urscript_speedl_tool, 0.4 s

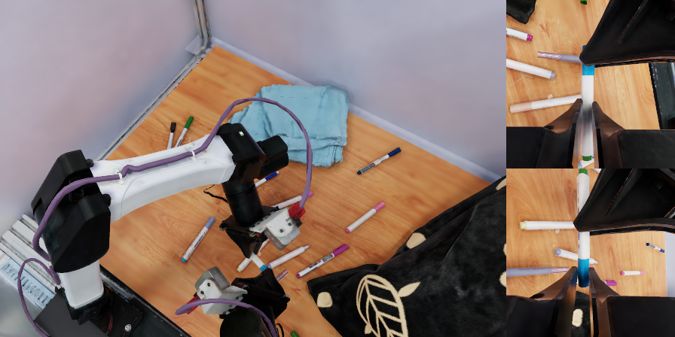R 17 651 84, -14 54 83, 54 -66 52, 11. L -7 653 127, 29 65 -70, -70 -35 -62, 12. Camera 772, -1 90 43, 100 1 0

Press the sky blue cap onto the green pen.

speedl(in_tool([-0.001, 0.000, -0.001, 0.02, 0.01, 0.00]), a=5) # right
rq_move(161) # right
speedl(in_tool([0.000, 0.001, 0.000, 0.00, 0.00, -0.01]), a=5) # left
rq_move(255) # left
